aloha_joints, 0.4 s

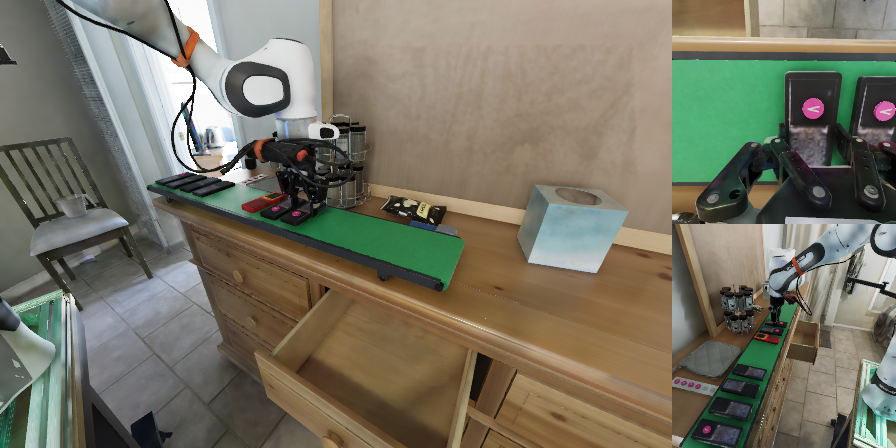R joints -7 17 -4 -114 2 131 -26, 589 -118 61, -1 1 -100, -25 97 1, 53. Camera 250 -611 335, 59 66 -47, 73 -68 -4
[-0.127, 0.290, -0.077, -1.995, 0.026, 2.286, -0.453, 0.61]

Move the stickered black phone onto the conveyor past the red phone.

[-0.127, 0.305, -0.077, -1.988, 0.028, 2.294, -0.453, 0.78]
